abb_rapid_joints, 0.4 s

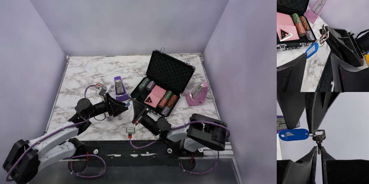R joints 66 82 12 85 14 -99, 209 -18 231, 60 76 25, -21 -15 97, 7. L joints -36 57 22 36 32 -39, 198 33 214, 38 -93 -1, -72 -30 63, 46. Camera -124 -47 905, 50 1 -86, -2 -100 -2
T_ROB_R: MoveAbsJ [65.7,82.2,12.1,85.5,13.5,-98.9], vmax, fine, tool0;
T_ROB_R: g_MoveTo 6.7;
T_ROB_L: MoveAbsJ [-35.5,57.5,21.6,36.4,31.9,-38.8], vmax, fine, tool0;
T_ROB_L: g_MoveTo 46.3;

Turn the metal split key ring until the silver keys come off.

T_ROB_R: MoveAbsJ [65.8,82.4,12.2,83.7,11.4,-99.0], vmax, fine, tool0;
T_ROB_R: g_MoveTo 0.0;
T_ROB_L: MoveAbsJ [-46.6,50.9,20.8,30.8,19.6,22.1], vmax, fine, tool0;
T_ROB_L: g_MoveTo 45.9;
